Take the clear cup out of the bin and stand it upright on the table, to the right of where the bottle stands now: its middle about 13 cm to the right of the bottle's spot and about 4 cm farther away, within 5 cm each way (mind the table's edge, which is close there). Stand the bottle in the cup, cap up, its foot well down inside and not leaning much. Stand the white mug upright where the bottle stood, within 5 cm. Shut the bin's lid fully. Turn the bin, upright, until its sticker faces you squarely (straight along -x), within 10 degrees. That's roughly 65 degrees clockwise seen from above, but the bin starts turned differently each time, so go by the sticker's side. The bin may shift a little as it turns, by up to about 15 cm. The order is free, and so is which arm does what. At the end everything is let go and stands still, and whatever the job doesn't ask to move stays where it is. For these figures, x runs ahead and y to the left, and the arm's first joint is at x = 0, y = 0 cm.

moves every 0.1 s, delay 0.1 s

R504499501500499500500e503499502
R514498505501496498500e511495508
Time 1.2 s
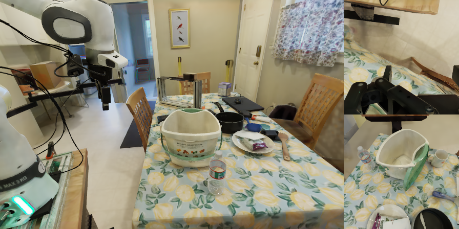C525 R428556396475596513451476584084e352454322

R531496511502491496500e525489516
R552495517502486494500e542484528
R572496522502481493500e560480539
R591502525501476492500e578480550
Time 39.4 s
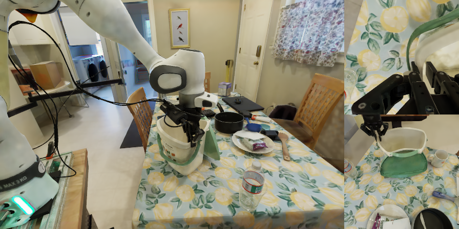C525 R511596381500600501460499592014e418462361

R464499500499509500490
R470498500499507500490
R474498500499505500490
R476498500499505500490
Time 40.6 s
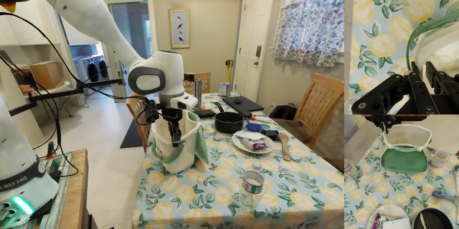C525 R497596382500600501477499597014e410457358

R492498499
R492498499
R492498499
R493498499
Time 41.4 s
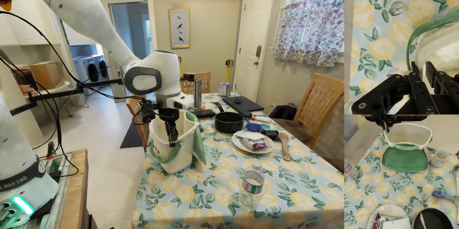C525 R494596382500600500477500597014e408456357

R502499499
R502499499
R502499499
R502499499
R502499499
R502499499
R502499499
R502499500500500500528
R502499500500500500528
R502498500500500500528
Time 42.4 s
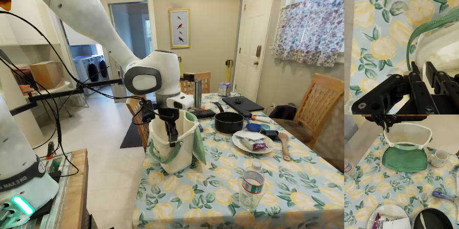C525 R495596382500600500477500597023e408455357

R501499501500500501518
R500477502499500501509
R499456504
R495453518
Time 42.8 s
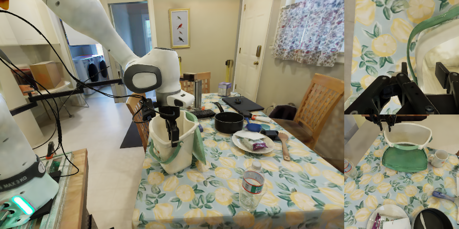C525 R496592382502600499476501597042e405454355

R490459532
R486471542
R485485547499501503500
R487493549498501503500
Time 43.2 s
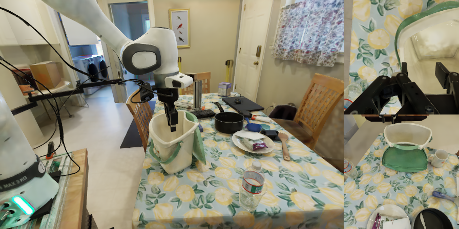C525 R495579392503600502476499597042e400452351

R488497550498501503500
R492500536497501503500
R493502537497501503500
R494503539497501504500
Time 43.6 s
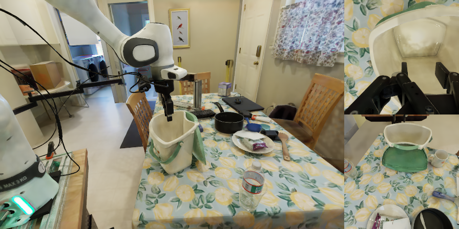C525 R492576404503600503475498597042e399452353

R494503545497501504500
R495505538497501504500
R494506541497501504500
R493508544497502504500
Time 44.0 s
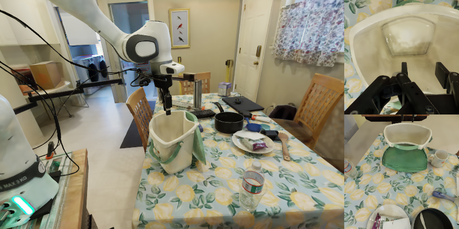C525 R490574415503600502475499597042e400453356

R492507550498502504500
R493508541498502504500
R492511543498502504500
R492514545498502504500
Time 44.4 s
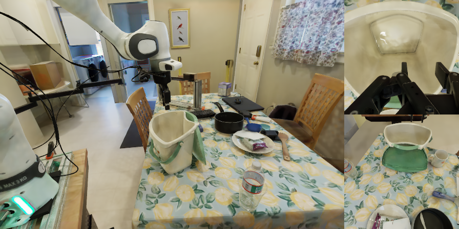C525 R489573426504600502475499597042e401454361

R491515551498502504500
R492515542498502505500
R491519544498501505500
R491522545498502505500
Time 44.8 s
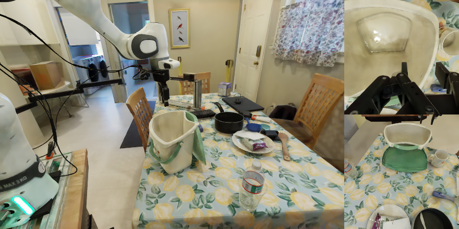C525 R487574438504600502475499597042e402457367

R490525550498502505500
R491523542498502505500
R491527543498501505500
R491530543498501505500
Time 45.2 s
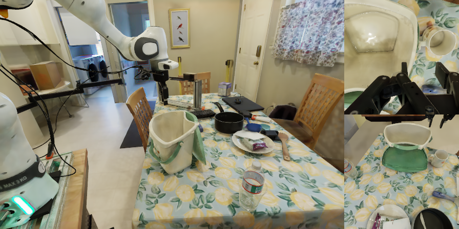C525 R485576448504600502474499597042e404460373

R490534547498502504500
R491530539498502504500
R490535540498502504500
R491538540498502505500
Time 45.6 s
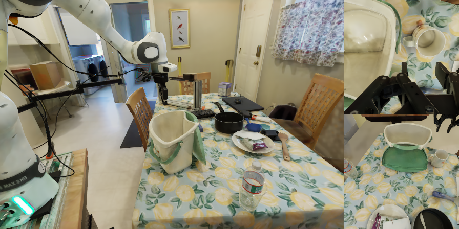C525 R484581458504600501474500597042e406465380

R490542544499502505500
R491538536499502505500
R491542535499502504500
R492546535499502504500
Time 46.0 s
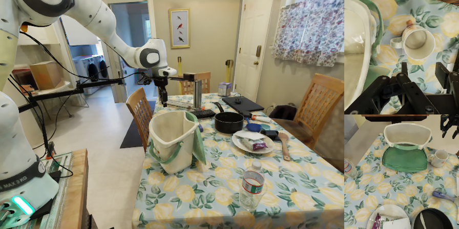C525 R483588467503600501474500597042e408471387

R492548536499502504500
R492544532499502504500
R493545527500502503500
R494543521500502503500
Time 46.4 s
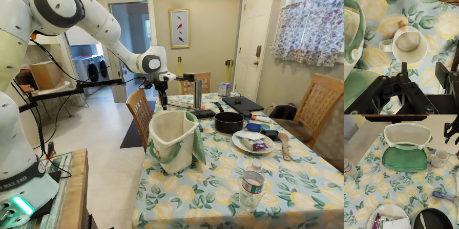C525 R482597473502600499474501597042e410477392

R495540517501502503500
R495537515501502503500
R494534514501502503500
R493531513501502503500
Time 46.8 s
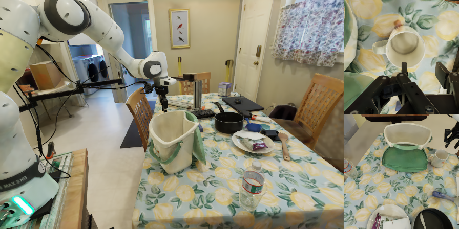C525 R482603476503600499474502597042e412481396

R493529512501502503500
R493528512501502503500
R493528511501502503500
R493528511501502503500
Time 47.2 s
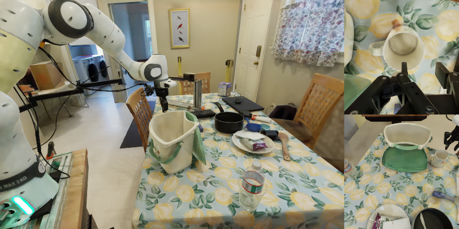C525 R482606477503600499474502597042e412483397

R493526510501502504500
R493523510501502504500
R493521509501502504500
R493519508501502503500
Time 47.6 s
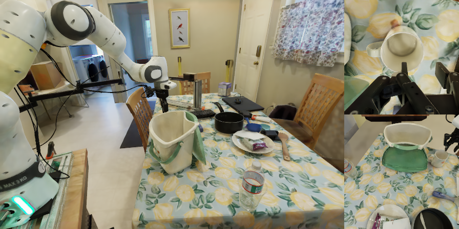C525 R482608477503600499474502597042e413485398

R492519508501502503500
R492519507501502503500
R494517506501502503500
R497512505
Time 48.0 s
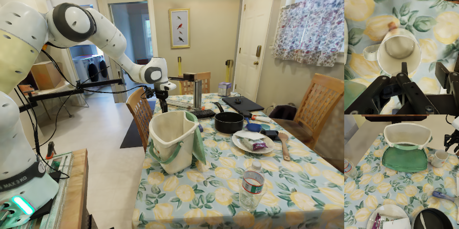C525 R480611478501600500475501597042e413486399

R500506503
R502500501
R502497500
R500496499
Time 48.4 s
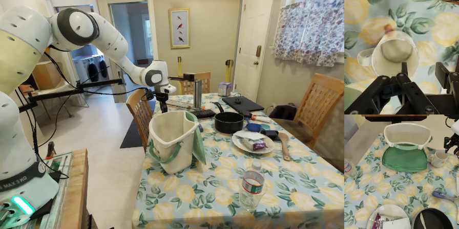C525 R480613479500600500476500597042e414488400

R499497499
R497498498
R497498498
R498498498
R498498497
R498498497
R498498497
R498510498
R498519498
R498527499
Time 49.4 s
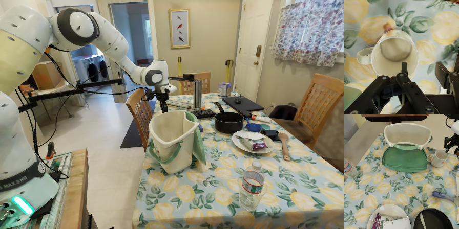C525 R480614479500600500476500597042e414489400

R500525501
R502525503
R504523504
R504521505
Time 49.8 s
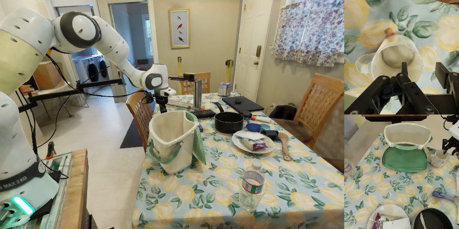C525 R479619478499600499476501597042e415491401

R505519505
R505518506
R506517507
R506517507
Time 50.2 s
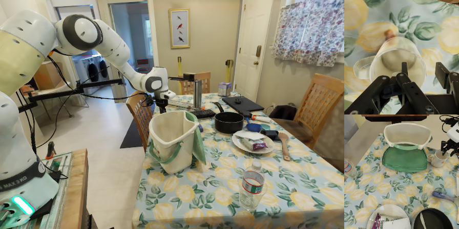C525 R478623478499600499476501597042e415493402

R506517507
R506515507
R506512507
R506509507
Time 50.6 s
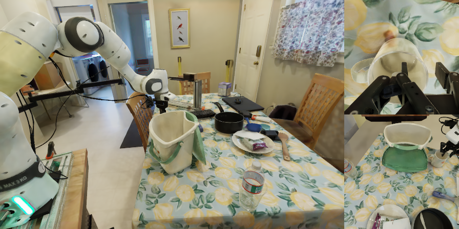C525 R478625478499600499476501597042e415494402

R506508507
R506507507
R505507506
R504506504
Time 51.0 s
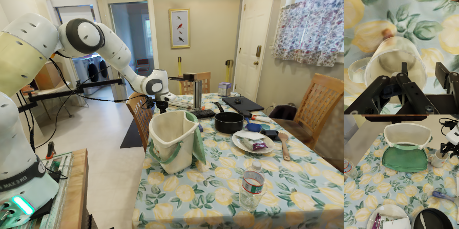C525 R479626479499600500476500597042e416495403

R502504503
hold
hold
R500498500
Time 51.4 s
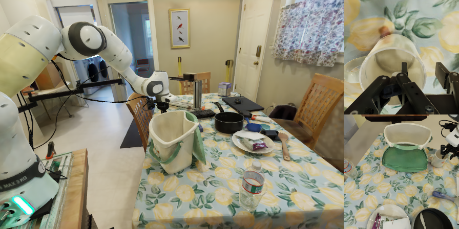C525 R480628480500600500476500597042e416497403

R499498499
R499498498
R499499498
R499499498
R499499498
R499499498
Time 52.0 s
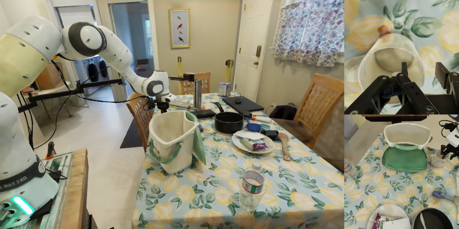C525 R480628480500600500476500597042e416497404

R499499498
R499499498499500500460
R498499498499500500460
R498499498499500500461
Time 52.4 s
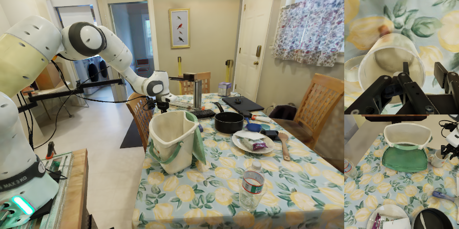C525 R480628480500600500476500597029e416497403

R498499498499500500471
R498499498499500500481
R498499498499500500491
R499498498499500500494
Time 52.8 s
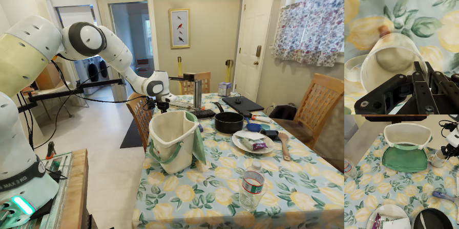C525 R480628480500600500476500597006e416497403

R499498498499500500494
R499498498499500500494
R499498498
R499499498
R499498498
R499499498
R497475503499503500494
R496452507500506500494
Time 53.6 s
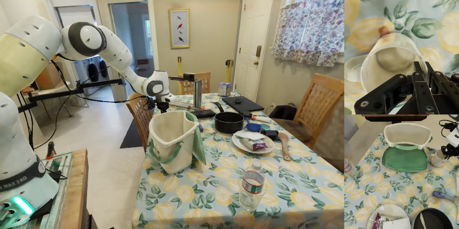C525 R479627480499600499476500597006e416495403

R496430512500510499494
R496417515501512499494
R495413514501513499494
R496415512501513499494
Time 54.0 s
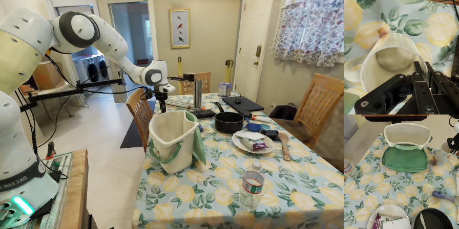C525 R478607484499600499484500599006e412488400

R499418507500514499494
R504420502500515499494
R513424492500516498494
R520427484500517498494
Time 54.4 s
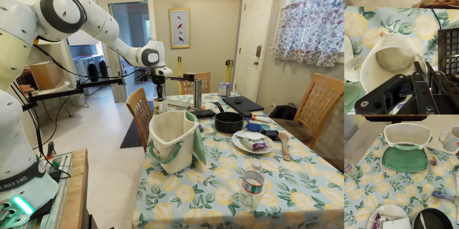C525 R476583484498600500497500600006e407477395

R529438469500518498494
R534447458500518498494
R535464455500516498494
R532478455500513498494
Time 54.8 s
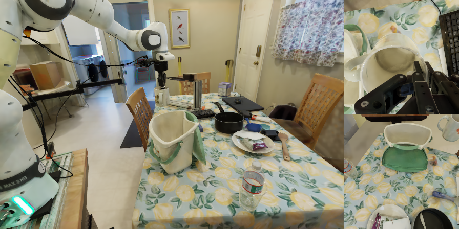C525 R485566473499600499514501599006e406470388

R529487458501511499494
R520492472501508499494
R520494473501508498494
R522494473501507498494
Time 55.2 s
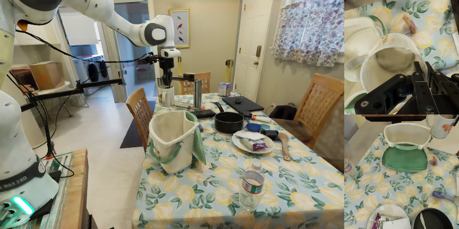C525 R491564460498600499522502597006e407467382

R526495468501508497494
R524495475502507497494
R526494474502507497494
R528494473502506496494
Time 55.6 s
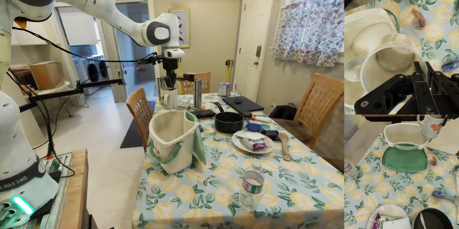C525 R496564450496600498529503596006e408465379

R531494470502507496494
R527495477503505496494
R529495475503505496494
R530495474503505495494
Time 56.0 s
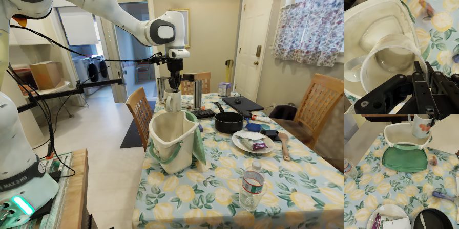C525 R502564440496600497536504593006e409464376

R533495470503505495494
R529495477503503495494
R530495475503503496494
R531494474503504496494
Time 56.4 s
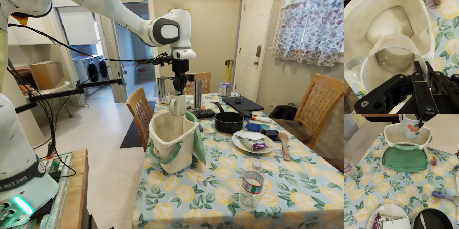C525 R508564430496600497541504591006e411463373

R534494470503505496494
R529494477503504496494
R530495476503504496494
R531495475503504496494
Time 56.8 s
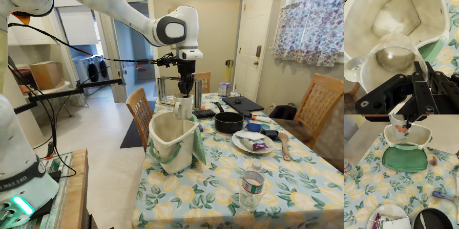C525 R514564419496600497546504589006e412463371

R533495472503505496494
R530495479503504496494
R531496477503504496494
R533496476503505496494
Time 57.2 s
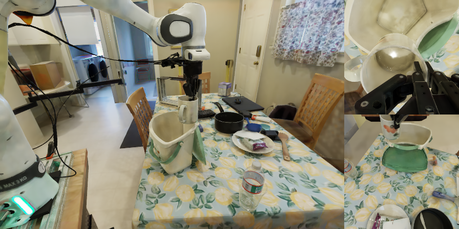C525 R519563409496600497551504586006e414462369

R536497471503505496494
R533497478503504496494
R535501477503504496494
R537504476502505496494
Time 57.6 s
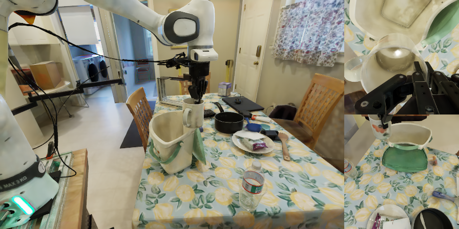C525 R524563399496600498556504583006e416463366

R541507472502506496494
R539506479501505496494
R541512479501505495494
R541517479501506495494
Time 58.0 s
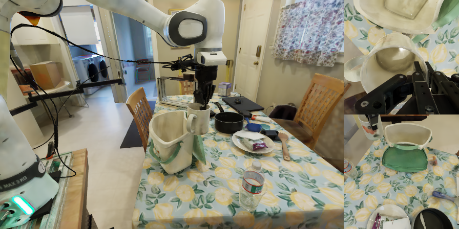C525 R529565389495600499562504579006e419464365

R543522476501507495494
R539519482501505495494
R539524483500505495494
R538529485500506495494
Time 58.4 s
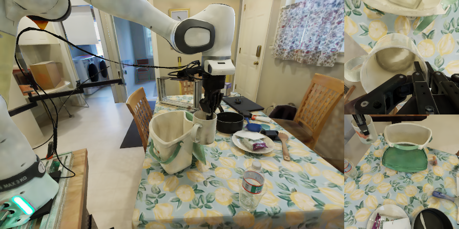C525 R533572381495600500567504574006e423467366

R538535484500507495494
R535529488500505495494
R533533490500506495494
R532536493500506495494
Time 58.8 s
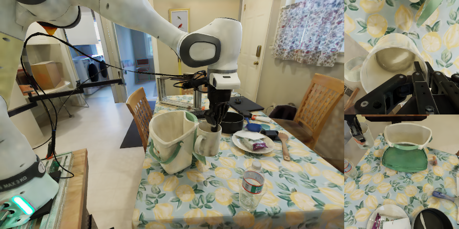C525 R536581376495600499572504570006e428471367

R531542494501507495494
R530535497501506495494
R528538498500506495494
R528540499500506495494
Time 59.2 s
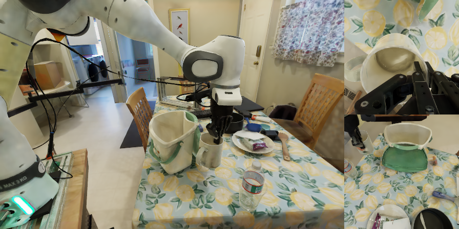C525 R538592373495600499575504566006e432476369

R527545499501507495494
R526537500501507495494
R526540499501507495494
R526542500500507495494
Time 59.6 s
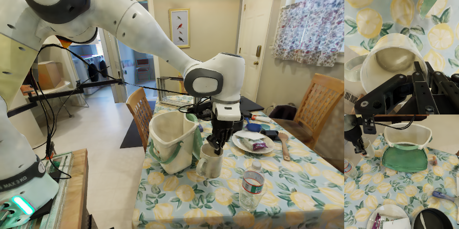C525 R539605371495600499579504561006e437482370

R526544500501508495494
R525538501501507495494
R525536501501505495494
R524531502501503495494
